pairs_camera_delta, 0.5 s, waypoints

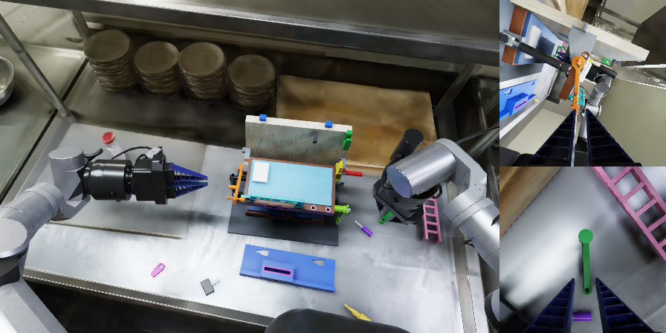R 352 123 888, 14 38 91, 66 65 -37, 30. L -102 31 759, 99 -2 11, 5 -81 -59, 15. Camera 851, 0 -51 -86

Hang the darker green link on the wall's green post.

R: position x=+2 y=+6 z=+9 rotation rx=-0.2 ry=+0.1 rz=+0.2 grip=+1 | L: position x=+0 y=+0 z=+0 grip=-1
